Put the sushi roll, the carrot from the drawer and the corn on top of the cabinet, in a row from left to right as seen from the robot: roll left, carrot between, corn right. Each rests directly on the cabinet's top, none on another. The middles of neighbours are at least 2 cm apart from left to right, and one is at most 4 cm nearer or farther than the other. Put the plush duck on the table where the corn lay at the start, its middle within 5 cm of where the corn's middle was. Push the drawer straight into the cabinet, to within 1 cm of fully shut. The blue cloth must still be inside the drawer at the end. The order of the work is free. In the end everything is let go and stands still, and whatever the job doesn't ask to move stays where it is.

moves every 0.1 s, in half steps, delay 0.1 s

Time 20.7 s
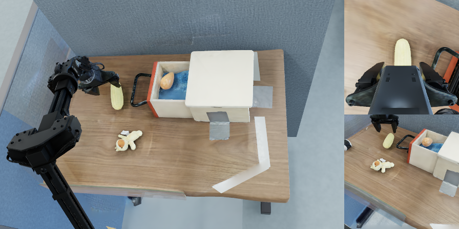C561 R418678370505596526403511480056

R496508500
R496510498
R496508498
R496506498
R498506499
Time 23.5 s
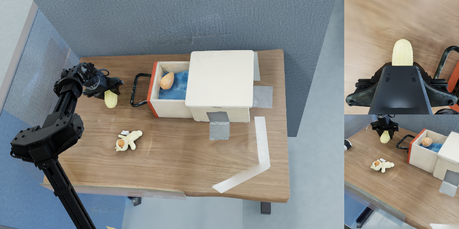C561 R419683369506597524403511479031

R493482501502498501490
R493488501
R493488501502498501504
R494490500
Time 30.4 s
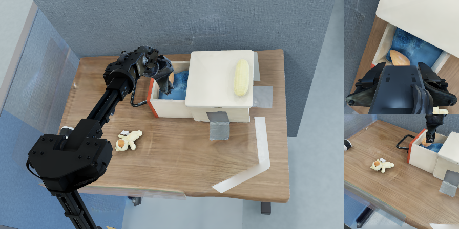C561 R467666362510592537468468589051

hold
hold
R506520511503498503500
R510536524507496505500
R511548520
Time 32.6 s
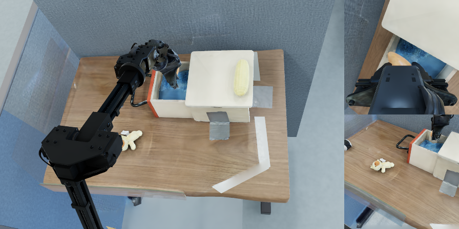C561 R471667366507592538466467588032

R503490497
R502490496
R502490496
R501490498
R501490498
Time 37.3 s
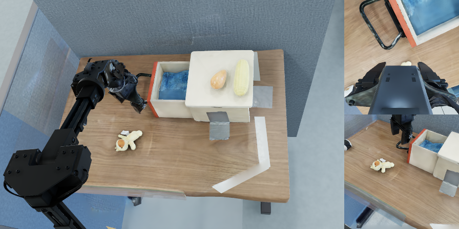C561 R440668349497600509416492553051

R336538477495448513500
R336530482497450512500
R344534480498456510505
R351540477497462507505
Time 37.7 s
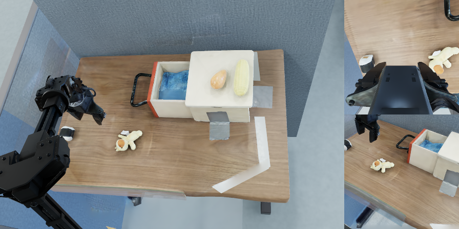C561 R411674346487599504404486525052

R388534482498476506500
R422530485498486504500
R458516491499494502500
R481504499
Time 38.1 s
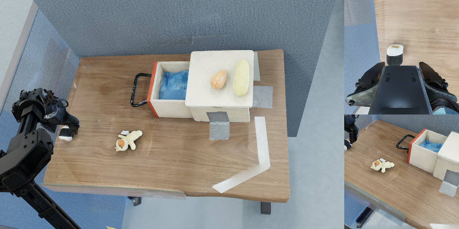C561 R392681343484599500402484510055

R489498500
R491496501
R492496503
R492496503
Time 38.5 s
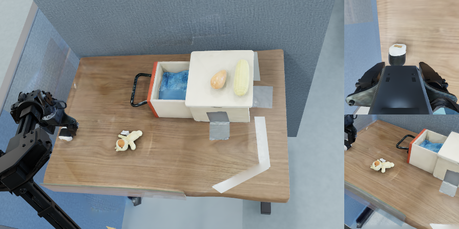C561 R391681343484599501402484510055

R493496501
R496498500
hold
hold
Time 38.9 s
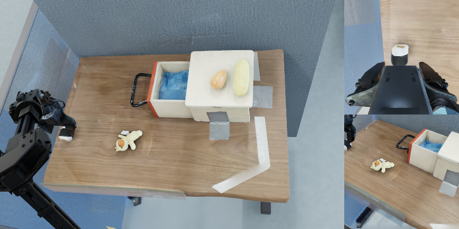C561 R390681343483599501402483510055

hold
R503524503
R503546508497500501500
R497554503
R494552498498496499500
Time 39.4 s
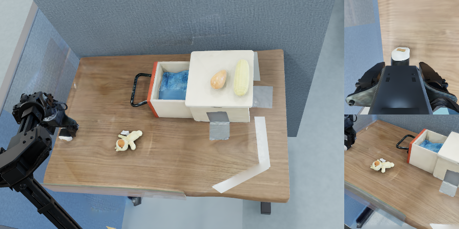C561 R389687344482598500402482512055

R494538498
R498526499
R497512501500498500469
R498504499500498500469
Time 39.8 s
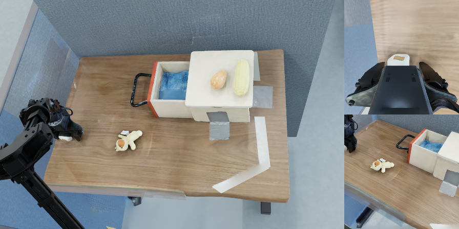C561 R389693344483598499402483512049

R499500502500498500481
R500500500500498500493
R499500502502498501493
R500500500500498500493
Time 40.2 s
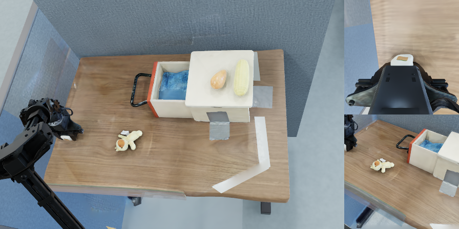C561 R389693344483598499402483512031

R507484499
R517468496501498498504
R514446502
R511428509504502502500
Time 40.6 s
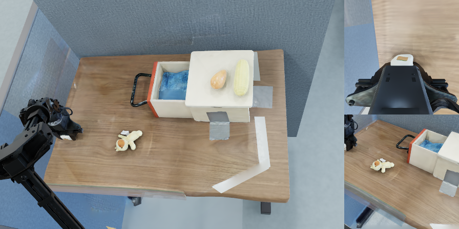C561 R389691344482598499402483510031

R510438508
R511452505
R510474502
R509486504
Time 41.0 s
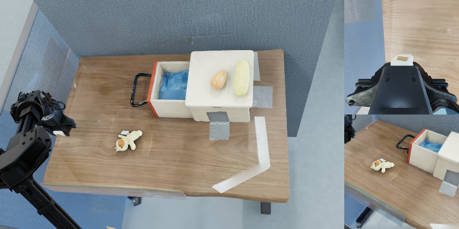C561 R389682343482598499402482509031

R509492504
R509494504
R509494504
R507496503
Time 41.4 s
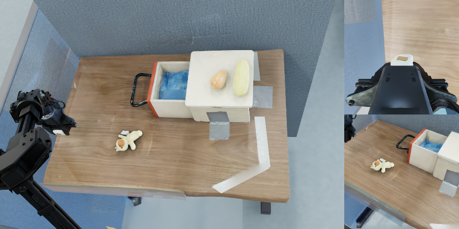C561 R390682343482598499402482509031

R502496501
hold
hold
hold
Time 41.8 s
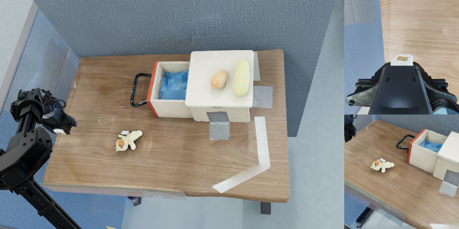C561 R390681344482598500402482510031

R524494499499508497500
R548486498496516498500
R588470508498536499500
R617462516498552499500
R636460522500564500500
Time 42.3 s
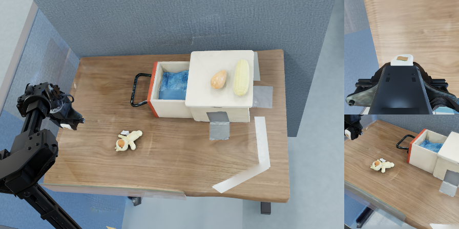C561 R404676346483598503406483530031

R646462524500574500500
R650464525502580501500
R652464531503582499500
R652476524498582499500
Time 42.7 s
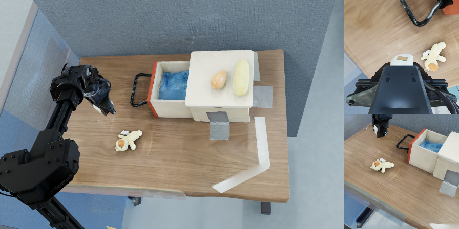C561 R429669349485598510428482568031

R652490520496584500500
R654488521496580498500
R654486521498576499500
R650490519497566501500
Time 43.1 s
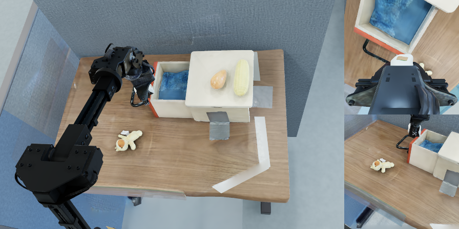C561 R458663352493598517474482595031

R646498518497558501500
R620508513498542499500
R593520506496526500500
R550536504495512502500
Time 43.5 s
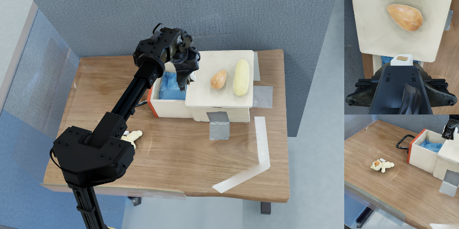C561 R482660354499598519507481598031

R522550500495506502500
R502546501498500504500
R496534505
R494520504501498503523
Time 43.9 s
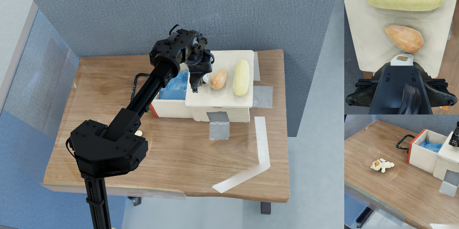C561 R487665355500598518511482598031

R496516500499498502523
R497512501499498502515
R497512501
R497512501
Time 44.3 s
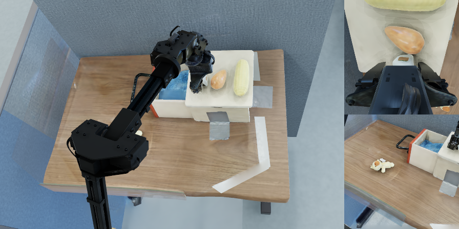C561 R487665355499598517511483598052

R497510503
R497508501
R497506501
hold
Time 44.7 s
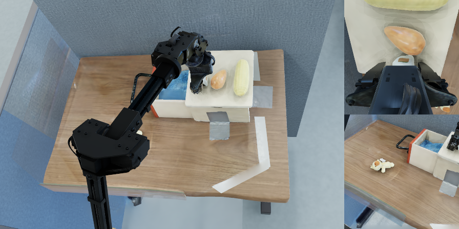C561 R487666355499599517511483598052

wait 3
R500464500503498499500
R498430499507498499500
R481426488503498497500
R466436477497494497500
